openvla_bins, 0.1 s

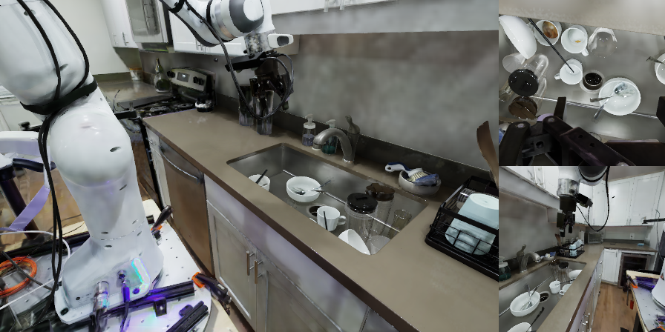R 80 -177 764, 25 86 45, -66 -19 73, 88. Camera 513, -2 -89 -47

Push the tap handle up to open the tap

145 126 139 127 108 107 255
